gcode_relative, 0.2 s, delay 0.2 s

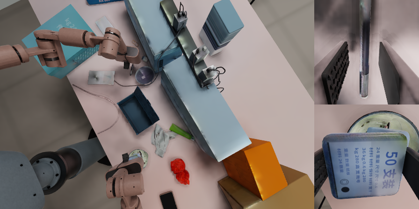R 329 -159 106, -1 -4 -100, 98 -18 0, 71. L 573 331 31, 4 -4 -100, -78 63 -6, 29. Camera 554 -28 911, 4 8 -100, 88 -48 -1

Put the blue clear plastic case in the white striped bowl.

T1 G91 G1 X6.4 Y-1.7 Z-4.9 A0.0 B0.0 C0.0 S58.4
T2 G91 G1 X0.6 Y-0.1 Z-4.1 A0.0 B0.0 C0.0 S28.7
